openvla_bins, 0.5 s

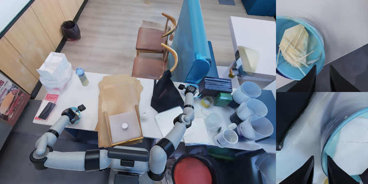R 446 36 1303, 15 41 90, 57 -78 26, 18. L -482 205 1146, -12 40 91, 70 68 -21, 19. Camera 1186, 1 -52 -86

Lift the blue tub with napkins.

130 131 136 128 128 128 58 129 125 119 128 128 128 56
